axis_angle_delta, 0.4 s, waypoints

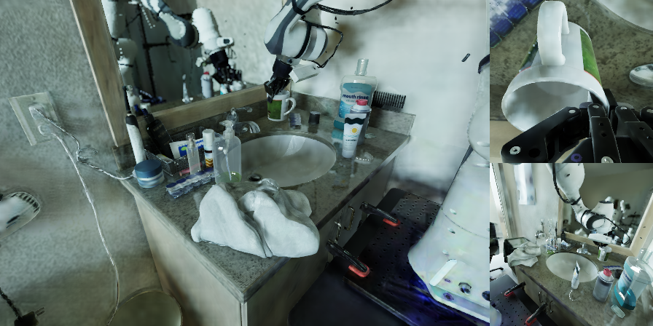R 670 -242 122, 42 -4 -91, 3 100 -3, 9. Camera 65 528 396, 61 -62 -50, -72 -69 -2

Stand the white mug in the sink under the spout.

position: -0.6 4.6 0.4; rotation: -0.54 -0.84 0.02 0.3; gripper: 0.0
